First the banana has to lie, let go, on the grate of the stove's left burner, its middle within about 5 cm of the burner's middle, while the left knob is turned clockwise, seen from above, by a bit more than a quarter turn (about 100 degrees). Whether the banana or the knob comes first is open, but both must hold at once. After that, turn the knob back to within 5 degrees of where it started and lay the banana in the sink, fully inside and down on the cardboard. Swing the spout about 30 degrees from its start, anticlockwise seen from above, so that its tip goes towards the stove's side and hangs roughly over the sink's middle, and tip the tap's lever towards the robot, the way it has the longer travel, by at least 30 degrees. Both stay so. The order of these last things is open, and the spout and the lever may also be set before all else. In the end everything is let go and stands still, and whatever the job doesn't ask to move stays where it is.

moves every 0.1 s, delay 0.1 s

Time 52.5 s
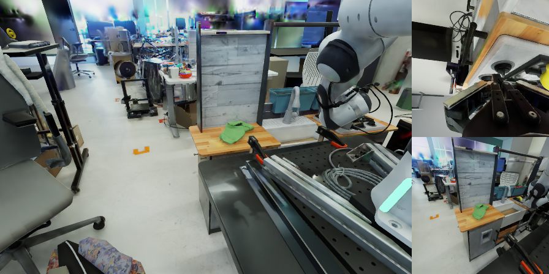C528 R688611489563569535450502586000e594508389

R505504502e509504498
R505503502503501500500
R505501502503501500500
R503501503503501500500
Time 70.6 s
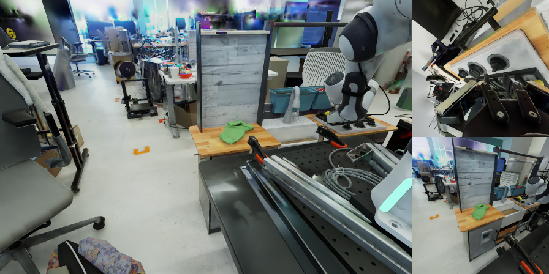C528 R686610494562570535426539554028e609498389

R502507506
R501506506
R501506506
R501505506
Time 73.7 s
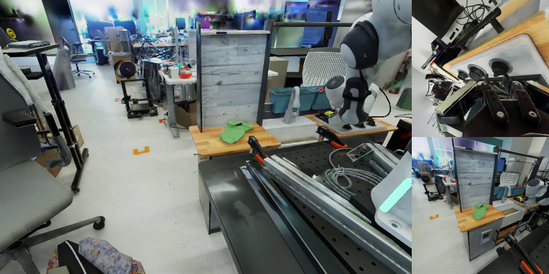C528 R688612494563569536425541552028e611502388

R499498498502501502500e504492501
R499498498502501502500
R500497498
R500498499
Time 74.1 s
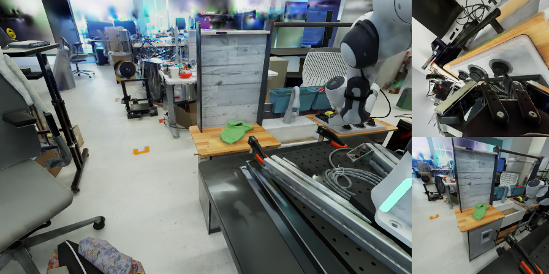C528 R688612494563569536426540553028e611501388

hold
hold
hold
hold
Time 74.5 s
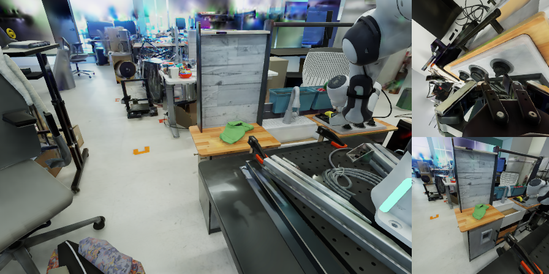C528 R688611493562569536425539554028e612500388

hold
hold
hold
hold
R501500500
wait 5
R501500499
hold
hold
hold
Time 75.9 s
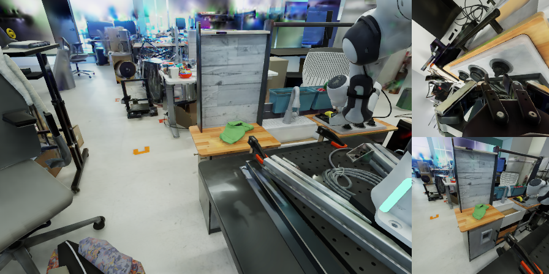C528 R688611493562570536425539553028e612500388

hold
hold
hold
hold
hold
R500500500
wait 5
R500500499
hold
hold
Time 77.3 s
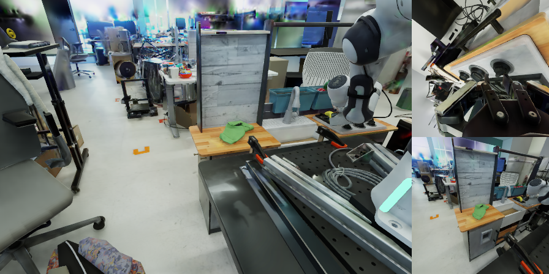C528 R688611493562569537425539554028e612500388

hold
hold
hold
hold
hold
hold
hold
hold
R501500499
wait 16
R501500499500500500514
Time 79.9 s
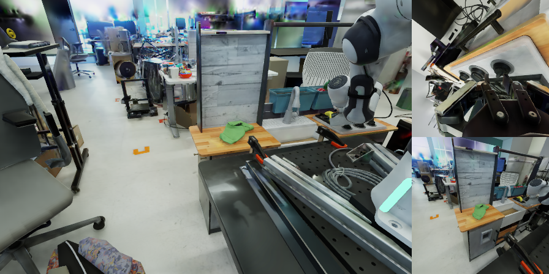C528 R688611493562569537425539553028e611500388

R501500499500500500514
R500500499500500500511
R498499502
R496498504
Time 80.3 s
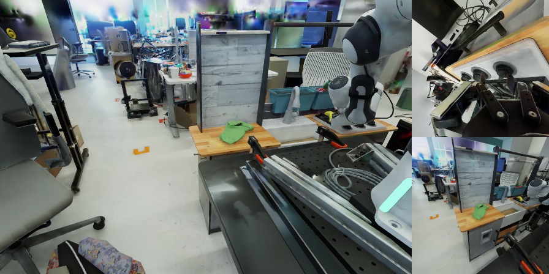C528 R689612492562569536425539554042e611500388

R497498503
R497499503
R498499502
hold
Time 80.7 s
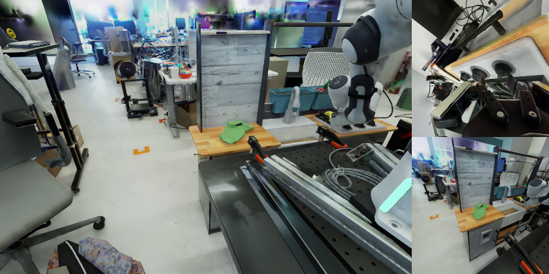C528 R688611492562569536425539553042e611500388

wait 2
R500495500
R500489500
R500484500
R501481498
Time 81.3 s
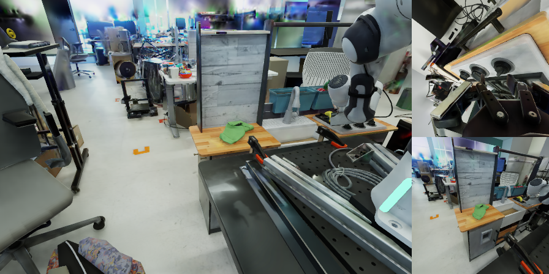C528 R688610493562569537425539553042e611499388

R500486497
R499492496
R499497495
R499500495
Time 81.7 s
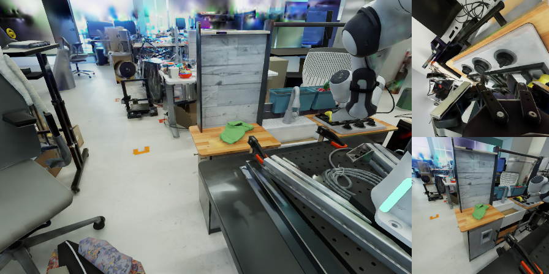C528 R688606494562569537425538554042e610495389

R500501496
R500500498
hold
hold
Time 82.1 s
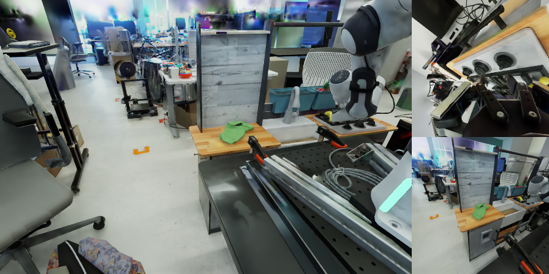C528 R688606492562570537425539553042e610494389

hold
hold
hold
hold
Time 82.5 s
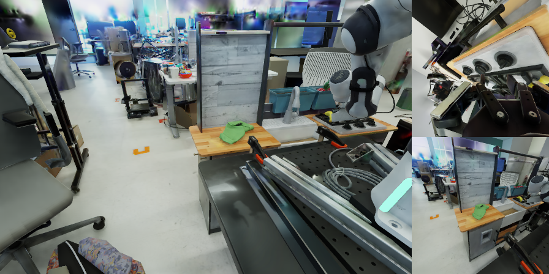C528 R688606493562569537425539553042e609494390

hold
R499501500e500500500
R495502502501501502500e498501500
R488503505502502504500e494502501
R480505507504504506500e489503502
R474507510505505508500e484505503
R470507511506505509500e481506503
R470507511506505509500e479508503
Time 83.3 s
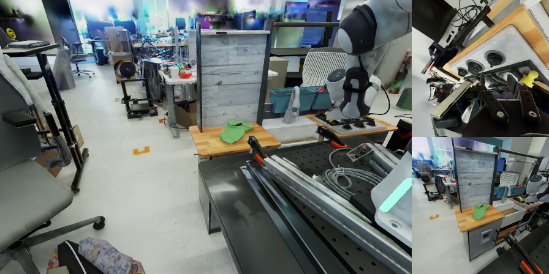C528 R682606495559571538425531559042e607494390

R471507511507505509500e478510502
R473507510508505508500e478511502
R476506509508505508500e478512501
R480505507508505507500e480512500
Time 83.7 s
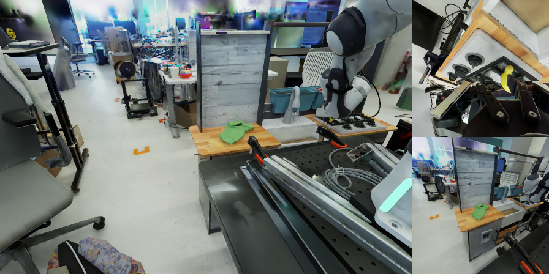C528 R673606499554574540427518566042e600495391

R484504506507505506500e481512500
R488503504507504504500e484511499
R491503503505503503500e488510499
R495504501504501501500e492509499
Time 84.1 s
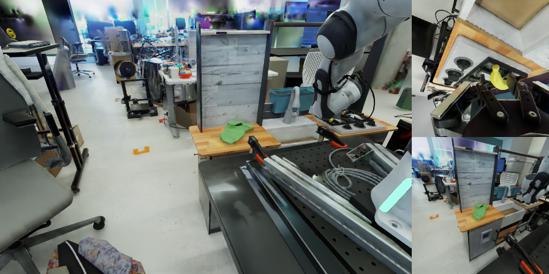C528 R667606501552574543431507572042e594496392

R499505500e497508499
R501506499
R502506499
R502506500
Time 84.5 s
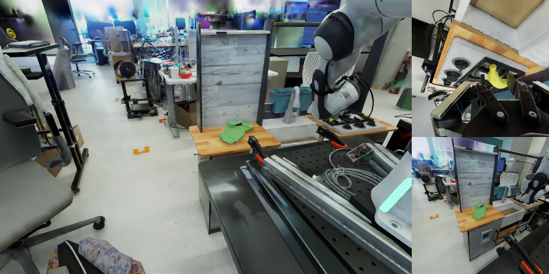C528 R666605501552573544431505573042e592497392

R501506500
R500506501
R500505501
R499503503
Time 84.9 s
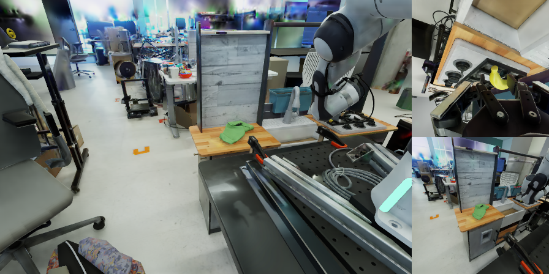C528 R667607501552573544432505573042e592497391

R499501503
R500499503
R501499502
hold
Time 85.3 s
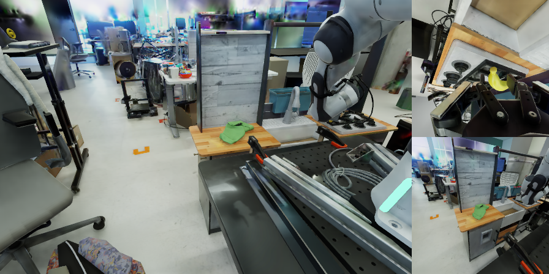C528 R666607501552573545431505572042e592498391

hold
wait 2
R503504501499501501490
R505507504499501501490
R507510505499501501493
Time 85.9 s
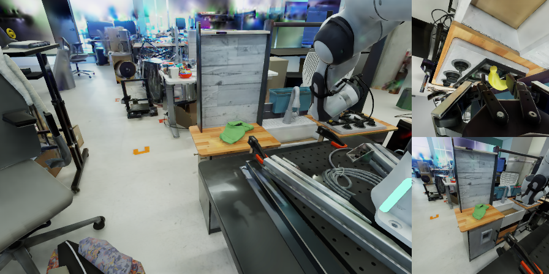C528 R667607502552573545431505572036e593499391

R507513507
R507514507
R506515508
R503511507
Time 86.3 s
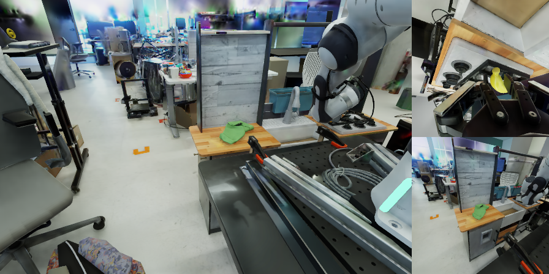C528 R669610503552573544431505573032e596503390

R501507505
R499504504
R499502502
hold
